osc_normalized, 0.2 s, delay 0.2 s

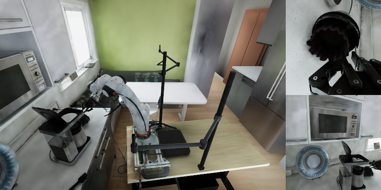R 592 -299 113, 59 59 -55, 61 11 78, 22. Camera 79 891 976, -8 -86 -50, -100 9 0

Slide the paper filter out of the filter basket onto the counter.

[0.017, 0.028, -0.011, 0.006, 0.005, 0.000, 0.49]
